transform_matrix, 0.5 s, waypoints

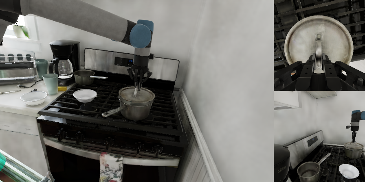R 465 -515 212, -1 0 -100, -21 -98 0, 12. Camera -242 -554 498, 91 5 -42, 11 -99 11
matrix: 0.977 -0.213 -0.009 0.465 -0.213 -0.977 0.002 -0.515 -0.009 -0.001 -1.000 0.212; gripper: 0.012

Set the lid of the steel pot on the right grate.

matrix: 0.692 -0.722 0.000 0.606 -0.722 -0.692 -0.003 -0.405 0.002 0.002 -1.000 0.221; gripper: 0.000
